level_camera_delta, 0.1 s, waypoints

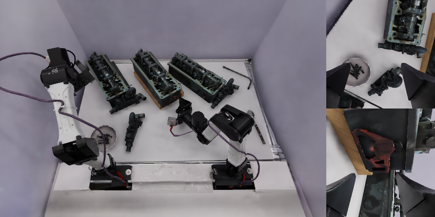R 89 875 524, -62 15 77, 4 -98 22, 70. L -368 652 483, -26 80 55, 75 -19 64, 86. Camera 963, 0 87 49, 100 1 0

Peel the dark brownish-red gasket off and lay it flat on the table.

R519507511508507493501 L500500500500501500500
